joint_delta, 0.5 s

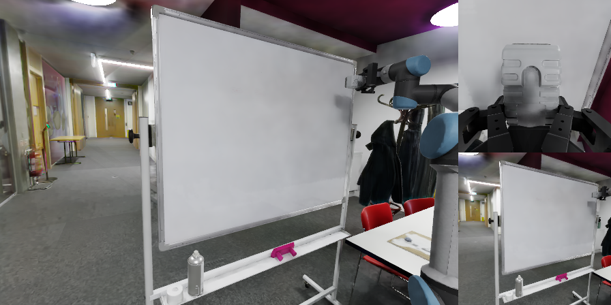R joints -227 -82 60 -155 -61 -92, 623 -305 863, 95 -32 -4, 4 -1 100, 52. Camera -25 797 639, 87 -48 -14, -48 -88 3

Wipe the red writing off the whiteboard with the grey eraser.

R490563578583399593460
